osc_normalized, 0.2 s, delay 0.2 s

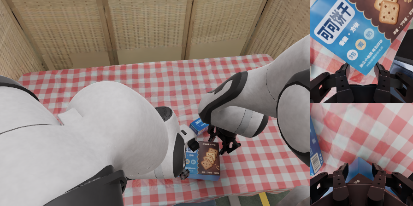R 339 -265 56, -15 16 -98, -88 -47 6, 47. L 262 -97 55, -15 -21 -97, -87 -44 23, 48. Camera 13 18 837, 58 -7 -81, -11 -99 1

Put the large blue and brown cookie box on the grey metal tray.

[0.046, 0.171, 0.047, 0.008, -0.001, -0.023, -0.11, 0.055, 0.174, 0.043, -0.001, 0.001, -0.023, -0.12]
